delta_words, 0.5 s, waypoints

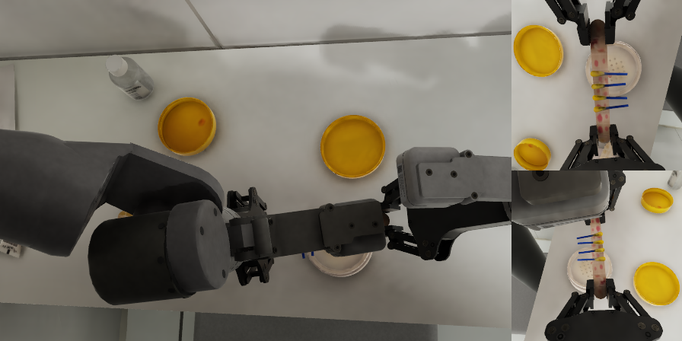R -29 654 100, -84 54 -3, -5 -3 100, 15. L -142 656 91, 7 98 16, 9 16 -98, 15. Camera 715, -22 95 23, 97 23 0

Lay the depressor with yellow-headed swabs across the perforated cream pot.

R right 12 down 9 near 9 tipaway 0 close 5 L right 13 down 9 near 8 tipaway 0 close 4
